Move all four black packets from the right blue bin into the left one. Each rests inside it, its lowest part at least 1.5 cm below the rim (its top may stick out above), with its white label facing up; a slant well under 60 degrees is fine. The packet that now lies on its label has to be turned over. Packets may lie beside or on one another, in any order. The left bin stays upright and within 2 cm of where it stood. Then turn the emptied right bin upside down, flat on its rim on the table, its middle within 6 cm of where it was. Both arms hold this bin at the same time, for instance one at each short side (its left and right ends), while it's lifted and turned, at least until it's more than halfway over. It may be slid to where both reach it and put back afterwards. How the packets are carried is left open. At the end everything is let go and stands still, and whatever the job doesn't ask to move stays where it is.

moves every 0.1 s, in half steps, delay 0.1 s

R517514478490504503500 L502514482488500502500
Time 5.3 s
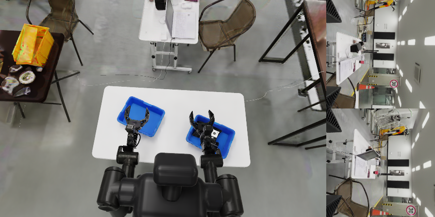C568 R563794370494507600600499506104e572776221 L465787374514492599599497486105e451778227

R536528456481508508500 L504528466475502505500
R560546427470512512500e546474435 L509544441461502507500e447476439
R574560406460514513500e563464427 L512556423450502510500e431472439
R577562397457512509500 L521558412448508512500
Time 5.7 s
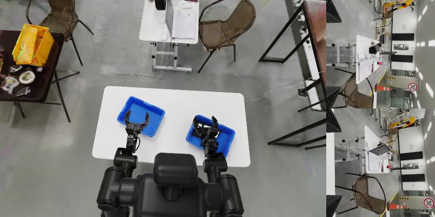C568 R571802360499524597600508499104e576773213 L465796366513515598599497487105e446775220

R579558397458514511500 L519556416446506511500
R581558397458514513500e543460449 L514554419446504511500
R585558400458516513500e551462460 L514548421448504510500e473504521
R587558400458514511500 L513548425450504510500e483514542
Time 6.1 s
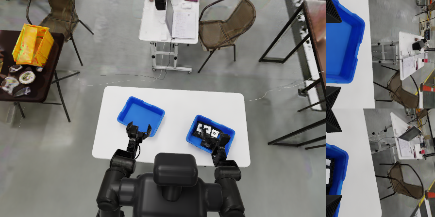C568 R586815339504553585597517485104e583766202 L468810347514555582599499484105e441773216

R585556402458514511500 L511544431452506512500
R589556402458516511500 L512532449463502507500
R589554404460516511500e536486500 L508518469473500505500
R590556406460516511500e543488509 L504508486488500502500
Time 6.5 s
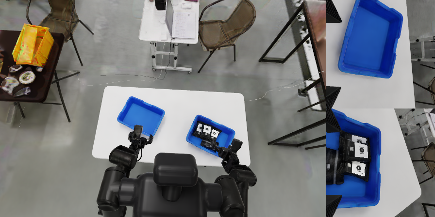C568 R601827318504577564593520470104e589763199 L471821332511580559598500482105e443776224

R591558402458516511500 L498496504
R574542427469514508500 L500498504
R559530451477510507500 Le483500508
R529516475487504504500 Le483500508
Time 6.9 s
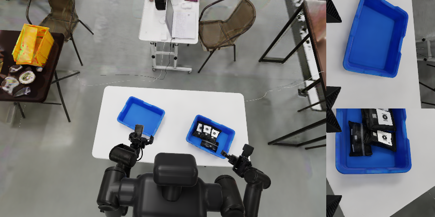C568 R616838300502591541588518456104e595762202 L472821331511582557598500481105e445777227

R516502498e516492502 L487502504
R502498502e510492497 L496500501
R502502496
hold
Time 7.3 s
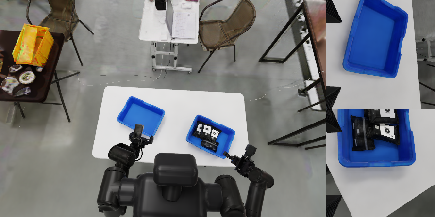C568 R618839298501593538587517454104e598761203 L471821332510582557598500482105e443777227

hold
hold
hold
hold
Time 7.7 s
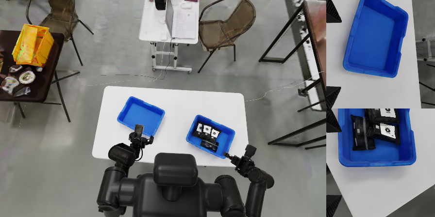C568 R618839298501593538587517454104e598761203 L471821332510582557598501482105e443777227

hold
R501526508500502500460
R502550518500500500460
R497574528500500500461
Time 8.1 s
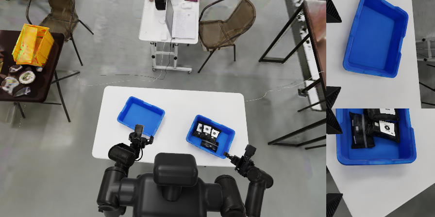C568 R619843299502593537587517454092e598762205 L471821332510582557598501482105e443777227

R502586534500500500477
R494578533500498502493
R498564532
R498552530
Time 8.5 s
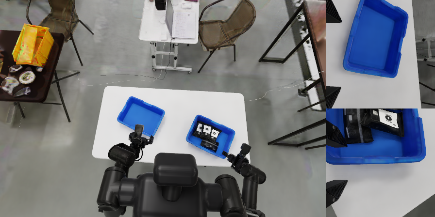C568 R620859304502593537587516454061e599765211 L471821332510582557598501482105e443777227

R497548526
R498526518502500502460
R497506510502500502460
R501498504500500500460
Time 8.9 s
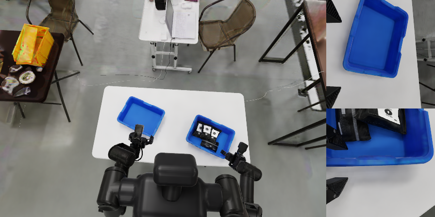C568 R619867308502593537587517454042e599767217 L471821332510582557598501482105e443777227

R500498504500500500467
R502498502500500498479
R504500500500500498484
R504500500500500498484
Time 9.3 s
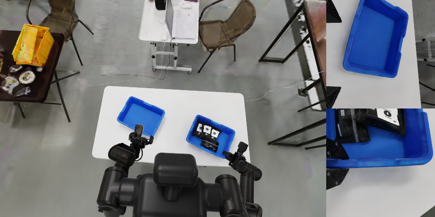C568 R619867308501593538587518454017e599767217 L471821332510582557598501482105e443777227

R502500500500500500484
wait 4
R492494497498500498490
R483488494499500496490
R462492485
R442500477
R419506468 Le481498506
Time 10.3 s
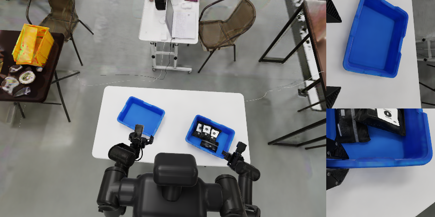C568 R616864307505593538587514454017e596767214 L471821332510582557598501482105e442777227

R408506462498496502490 Le477498507
R396506459 L514516498496500501500
R393506456500496504490 L541528493494502501500
R391506454499496506490e472484452 L578546486490504501500
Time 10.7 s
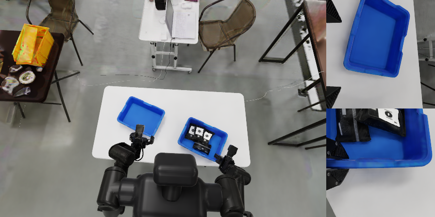C568 R601864302505592538588513455018e589767206 L473823331510583555598501481105e442777228

R391506450497498506490e479482457 L597558482488504502500
R393504452498496504490 L613562480488506502500e531508530
R391504452498496504490 L613564480488506502500e524508537
R393504454497496506490 L606568477486506502500
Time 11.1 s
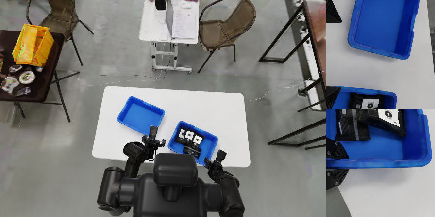C568 R583865294505592538589514456018e583764198 L493835328510587548598501478105e450779233

R399504455497496506490e495484475 L608566477486504502500
R416504463e510484483 L604564477485504504500
R428504467498496504490 L602566476485504504500
R449506475 L574552485489502505500
